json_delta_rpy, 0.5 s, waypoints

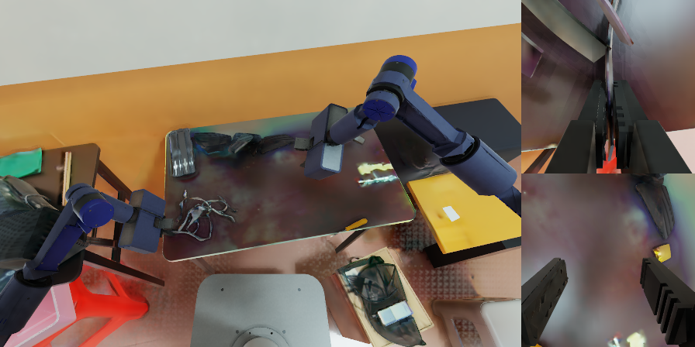R 500 -119 204, 29 24 -93, 95 -19 25, 42. L 351 271 19, 1 -35 -94, -100 -2 0, 4. Base. Head 0 60. Camera 135 -1 751, 50 0 -87, 0 -100 0

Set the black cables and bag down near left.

{"right": {"rotation": {"roll": 0.0, "pitch": -0.1, "yaw": 0.0}}, "left": {"position": {"x": 0.5, "y": -0.1, "z": -3.4}, "rotation": {"roll": 0.0, "pitch": -0.1, "yaw": 0.0}, "grip": 0.00}, "head": {"pan": 0.0, "tilt": -0.1}}
